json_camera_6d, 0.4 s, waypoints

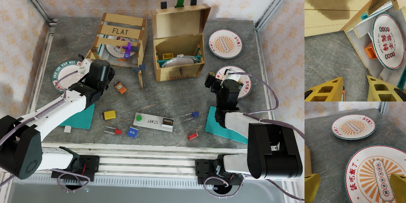R 320 -105 840, 25 -67 70, 95 30 -5, 94. L -207 -128 825, -4 -46 89, 59 -72 -35, 30. Camera 844, -1 -32 -95
{"right": {"position": [0.320, -0.105, 0.840], "rotation": [0.168, -0.677, -0.717, 0.954, 0.295, -0.055], "gripper": 0.094}, "left": {"position": [-0.207, -0.128, 0.825], "rotation": [-0.804, -0.514, -0.301, 0.594, -0.722, -0.354], "gripper": 0.030}}

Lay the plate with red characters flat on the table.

{"right": {"position": [0.320, -0.105, 0.840], "rotation": [0.168, -0.676, -0.718, 0.954, 0.296, -0.055], "gripper": 0.094}, "left": {"position": [-0.177, -0.165, 0.836], "rotation": [-0.961, -0.266, -0.078, 0.250, -0.715, -0.653], "gripper": 0.028}}
